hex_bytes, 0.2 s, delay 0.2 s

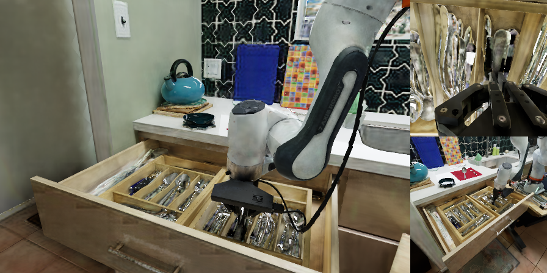R 105 456 583, 3 98 18, -94 -3 33, 9. Camera 298, 0 34 94, 100 0 0

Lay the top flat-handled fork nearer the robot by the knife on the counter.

7DD80474B800800800FFF
